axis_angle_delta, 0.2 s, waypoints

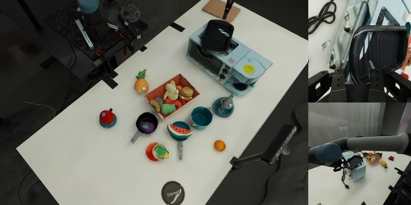R 625 491 263, 19 -57 -80, 26 -76 60, 34. Camera 963 -518 1066, -30 34 -89, 75 67 0

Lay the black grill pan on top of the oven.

position: -0.3 0.7 2.0; rotation: -0.15 -0.81 -0.56 0.1; gripper: 7.4
